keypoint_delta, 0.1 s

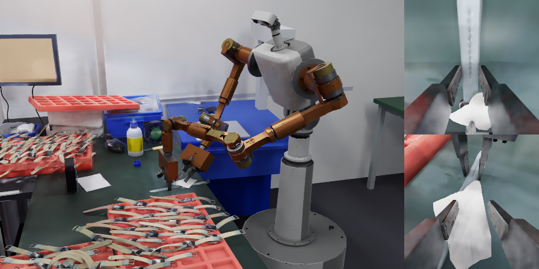R -83 830 1711, -54 71 -45, -62 2 78, 36. L -146 848 1662, -1 100 0, -34 0 94, 20. Camera 860, 0 34 94, 100 0 0

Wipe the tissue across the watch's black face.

R497499504502505503497502510 L500500500501500496498500504
